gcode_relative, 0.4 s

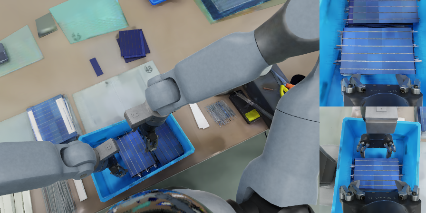R 309 -38 153, -4 31 -95, 99 13 0, 81. L 299 50 22, 4 -30 -95, -99 -12 0, 80. Camera 91 -20 944, 36 -16 -92, -39 -92 0

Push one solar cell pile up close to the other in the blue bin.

T1 G91 G1 X-0.1 Y-0.4 Z-0.6 A0.0 B0.0 C0.0 S80.0
T2 G91 G1 X0.2 Y-5.4 Z0.1 A0.0 B0.0 C0.0 S80.0
